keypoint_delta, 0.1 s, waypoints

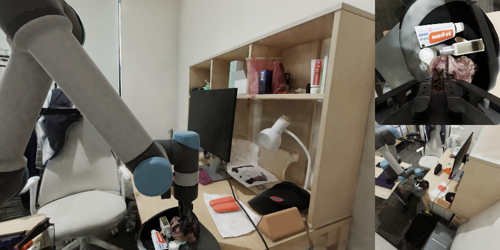R 4 397 519, 1 100 0, -23 0 97, 14. Camera 451, 0 14 99, 100 -3 0

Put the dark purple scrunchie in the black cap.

R499502500496500514503500488
